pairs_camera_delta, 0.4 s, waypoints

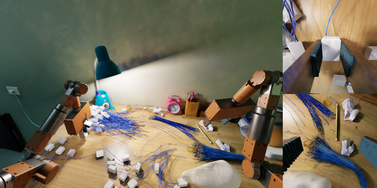R 348 135 635, -8 65 76, 98 -8 17, 88. L -311 216 726, 0 88 47, -10 47 -88, 24. Base. Camera 574, 0 -88 -47

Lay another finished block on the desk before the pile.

R: position x=+0 y=+0 z=+0 | L: position x=-13 y=+4 z=-6 rotation rx=+0.0 ry=+14.8 rz=+7.8 grip=-11 | base forward=+0 left=+0 turn_left=+0.0
